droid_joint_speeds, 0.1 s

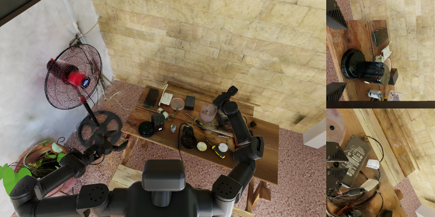R joints -64 -45 50 -64 -125 27 -81, 621 -442 133, 28 -34 -90, -77 -64 0, 12. L joints -80 98 -115 -124 64 -8 -6, 423 247 140, 70 -58 -42, -64 -77 0, 99. Camera -98 0 1244, 55 -1 -83, 0 -100 1

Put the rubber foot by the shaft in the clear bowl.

[-0.17, 0.07, 0.28, 0.06, -0.08, -0.09, 0.07, 1.00, 0.00, 0.00, 0.00, 0.00, 0.00, 0.00, 0.00, 0.09]
